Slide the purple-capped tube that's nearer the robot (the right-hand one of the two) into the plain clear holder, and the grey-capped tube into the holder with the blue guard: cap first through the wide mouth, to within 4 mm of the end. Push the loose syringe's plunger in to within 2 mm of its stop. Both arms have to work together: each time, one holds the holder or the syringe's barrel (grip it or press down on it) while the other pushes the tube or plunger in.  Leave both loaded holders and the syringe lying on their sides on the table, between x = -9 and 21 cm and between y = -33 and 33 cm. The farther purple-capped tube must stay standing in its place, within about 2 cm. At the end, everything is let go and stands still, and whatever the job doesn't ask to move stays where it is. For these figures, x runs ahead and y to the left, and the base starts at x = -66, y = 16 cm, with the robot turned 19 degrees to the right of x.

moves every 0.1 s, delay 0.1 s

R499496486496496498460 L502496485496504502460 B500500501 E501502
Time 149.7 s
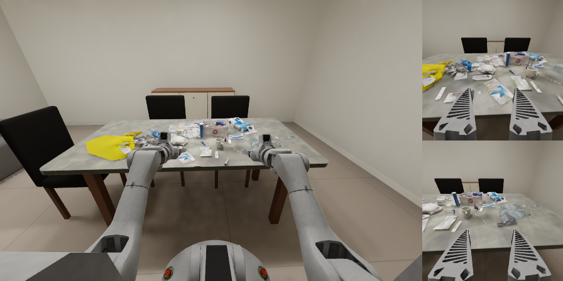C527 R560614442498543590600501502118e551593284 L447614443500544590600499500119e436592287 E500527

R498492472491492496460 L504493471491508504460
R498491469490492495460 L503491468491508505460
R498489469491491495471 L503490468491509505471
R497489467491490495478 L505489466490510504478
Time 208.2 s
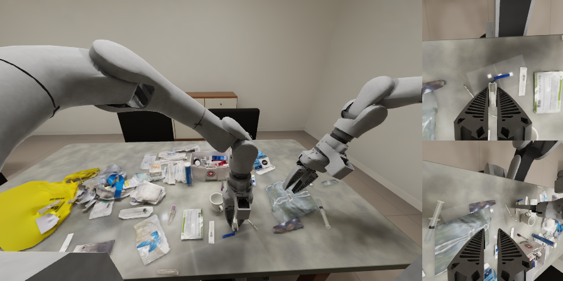C527 R579614367462592502408462497036e626513296 L524641351500600501400500499022e463499328 E500527

R526500503498506492500 L500501498
R521501501498505494500 L500501497
R517500501499504495500 L499500497
R514500501499504496500e497487502 L499500497
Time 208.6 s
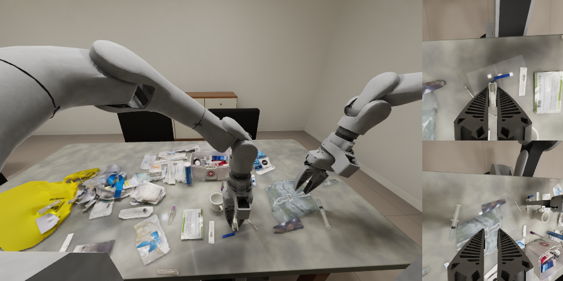C527 R589615367472596502404472506036e626510296 L524641351500600501400500499022e463499328 E500527

R511499502499503497500e496486503 L500500498
R506495506
R504497504500502499500
R506500501500502498500
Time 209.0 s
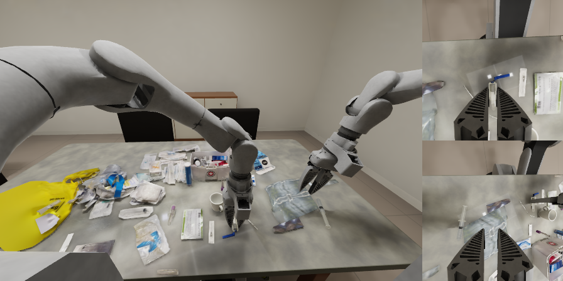C527 R594615367476597501403476509036e625506297 L523641350500600500400500499022e463499328 E500527

R507499502500502498500
R505499501500502498500
R506500501e498493502
R502499502e498494502
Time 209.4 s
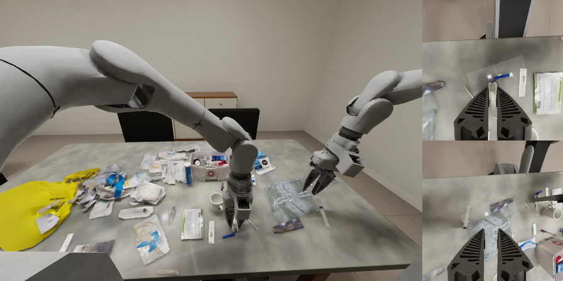C527 R597616366479598501403479512036e625505297 L523641350500600500400500499022e463499328 E500527

R500497504
R501498503
R501498502
R500498502
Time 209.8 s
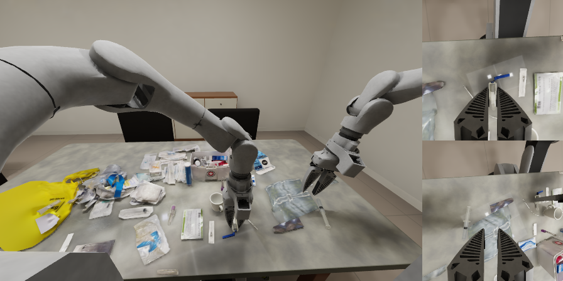C527 R597616367479598501403479512036e624504297 L523641350500600500400500499022e463499328 E500527

hold
hold
hold
R500500500500501500505 L500500500500500500517
R500500500500501500505 L500500500500500500517
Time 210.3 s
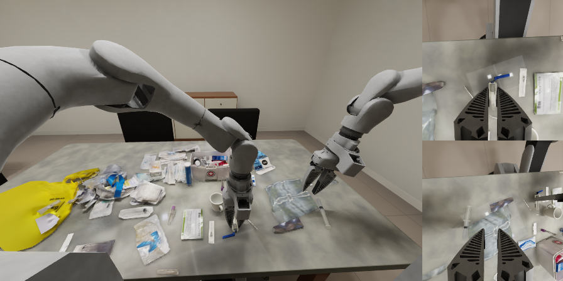C527 R597616367479598501403479512037e624504297 L523641350500600500400500499023e463499328 E500527

L500500500500500500513
hold
hold
hold
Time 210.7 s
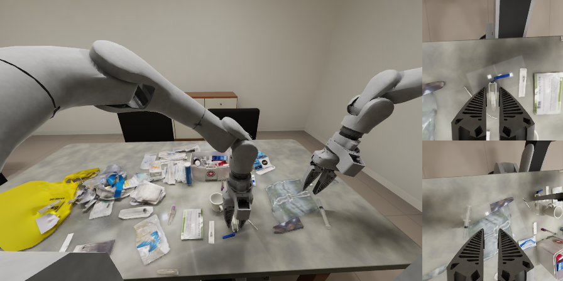C527 R597616367479598502403479513040e624504297 L523641350500600500400500499036e463498328 E500527

hold
R513508499499503496500 L499487501501500499500
R526516498498506492500 L499475501
R531518498498507490500 L499468503503500498500
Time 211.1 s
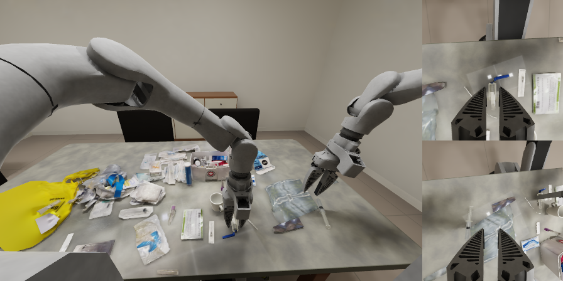C527 R600618367482598501403482516040e624504297 L523638349501600500400501499036e461497328 E500527

R532519498498507490500 L497472506506501496500
R532519498498507491500e502512501 L496476507509502493500
R526516498498506493500e503515500 L497482508509502494500
R518514497499505495500 L495484509511502492500
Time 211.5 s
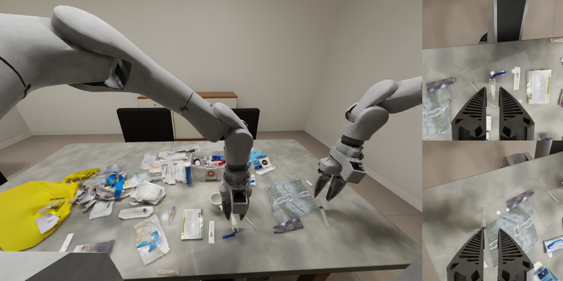C527 R614625366497600499404497526040e624506298 L522628350507599509400507502036e452487325 E500527

R515511498499504495500 L494484511514503490500
R508506499500503498500 L493483510515504489500
R504503499e503509498 L494482510516504488500e463491491
R501501500e503510497 L494481509516504488500e465495492
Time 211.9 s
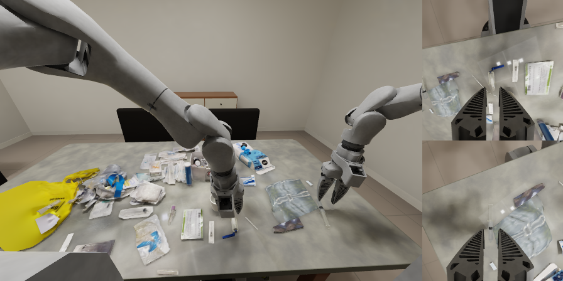C527 R617627366501600499405501530040e625508297 L520623353520595525402518509036e443481322 E500527

R501502497 L494481507516503488500
R502502497 L496480508516503488500
R502501498 L497480507516503488500
L497480508516503489500
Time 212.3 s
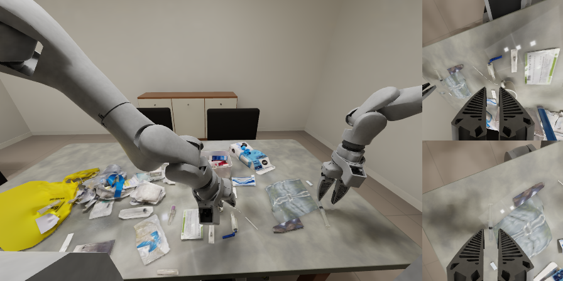C527 R618628366500600499405501530040e626510297 L516617356535583543406529519036e433481320 E500527

L497480507516503489500
L497480506517503489500
L497481505517503489500
L498484503515503490500
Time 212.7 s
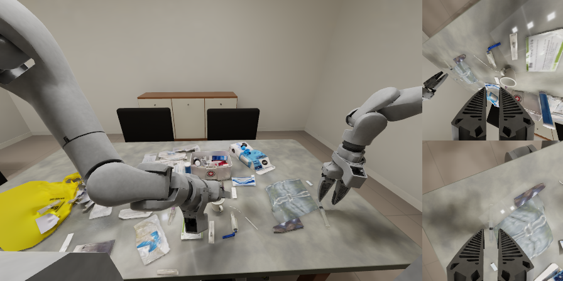C527 R618628366500600499405501530040e626510296 L513610360548565560412536531036e433488323 E500527

L498487502513502492500e503539514
L498491502510502494500e482536507
L493495504507500495500
L494495505507500495500
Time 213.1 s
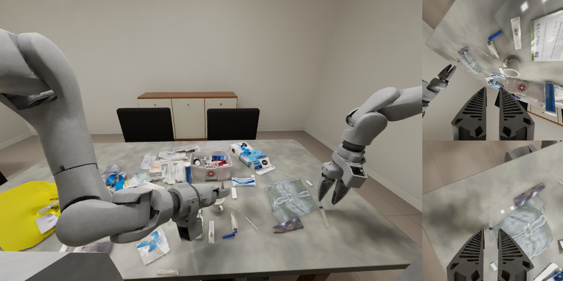C527 R618628366500600499405501530040e626510296 L512604360556548567417538541036e433501327 E500527

L495496504506500496500e468527494
L494497503506499496500
L497496502504500497500
L497498502503500498500e475515490
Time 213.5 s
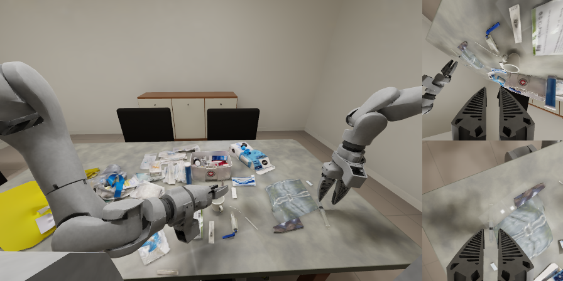C527 R618628366500600499405501530040e626510296 L511603361559539571420539545036e422510326 E500527

L498493502505500497500e468517486
L496496502504500497500
L497500501
L501498500
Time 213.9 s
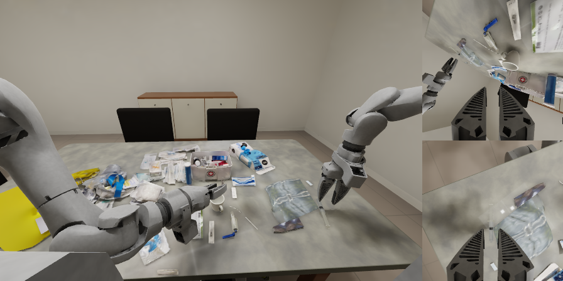C527 R618628366500600499405501530040e626510296 L509602362560534572421539547036e415515323 E500527

L502497500
L502497500
L502497500
L501497500
L501498500
hold
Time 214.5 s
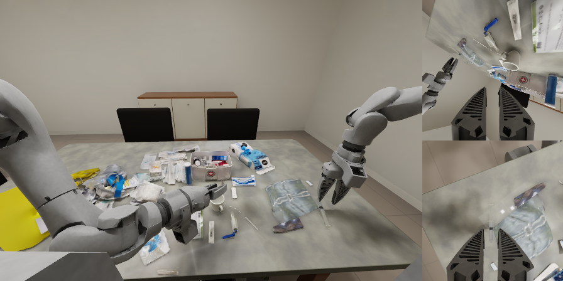C527 R618628366501600499405501530040e626510296 L510601362560534572421539547036e414516323 E500527

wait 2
R500511499500499500492 L500499499500500500492
R500519498500499500492 L500500500500500500492
R499522498500500500492 L500500500499499500484e483503490
R499517499 L500500500499499501484e478505486
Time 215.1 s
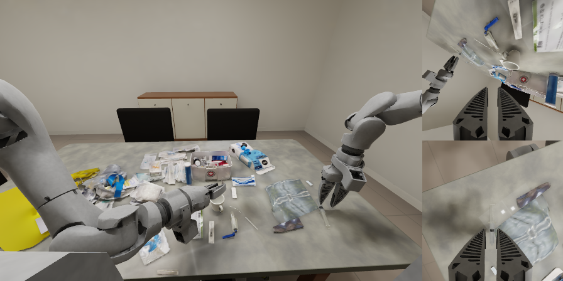C527 R618632365501600499404501529031e626512297 L510601362561533572421539548025e414516322 E500527

R499514500 L497503499499499501486
R498511501 L499501500500500500490
R499510501 L500500500500500500493e482506487
R499508502 Le477507483
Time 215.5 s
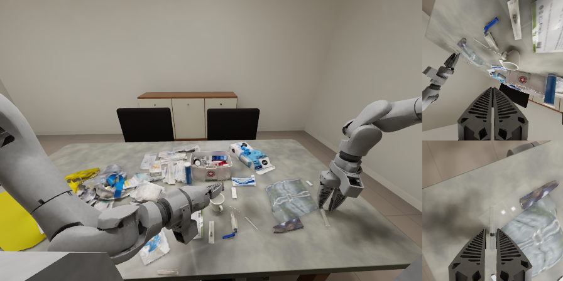C527 R618638364501600499404501529030e626514297 L510601362560534573421539547001e409517319 E500527

R499507502
R499504503
R500505503 Le482507485
R500506504 Le478509481
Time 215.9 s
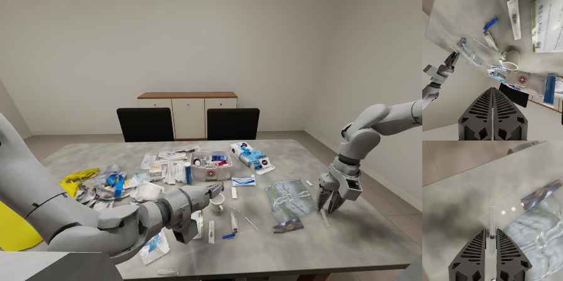C527 R618640364501600498404501529030e625515298 L510601362560534573421539547000e405518316 E500527

R500504503 L497502500
R499501503
R499500503 Le492503492
R499500503 Le492503492
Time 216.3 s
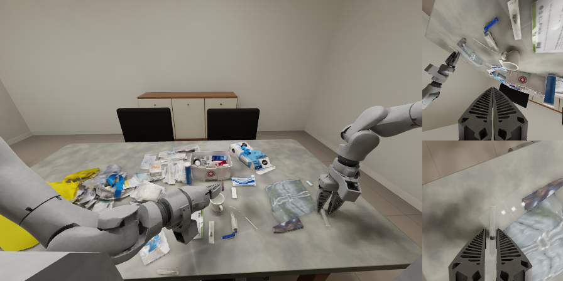C527 R618641364501600499404501529030e625516298 L510601362560534573421539547000e400520312 E500527

R499500503
R499500503
R499500502
hold
